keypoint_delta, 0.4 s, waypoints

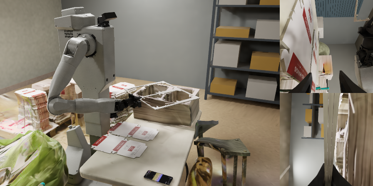R 5 713 1843, 76 -4 65, 4 100 1, 6. L -198 928 1997, 59 -3 -81, -3 -100 2, 40. Camera 997, 0 34 94, 100 0 0

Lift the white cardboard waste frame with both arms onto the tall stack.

R653499567416513565414501564 L498522498500500499498509501
